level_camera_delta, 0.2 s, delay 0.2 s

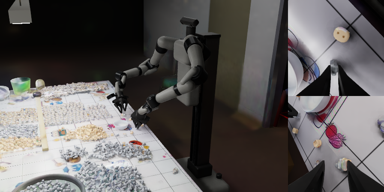R -142 787 1872, 22 68 -70, -73 59 34, 33. L -39 807 1669, -22 91 36, 85 36 -39, 10. Camera 825, 0 34 94, 100 0 0

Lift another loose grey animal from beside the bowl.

R495471482502499509501 L500466498511493495490
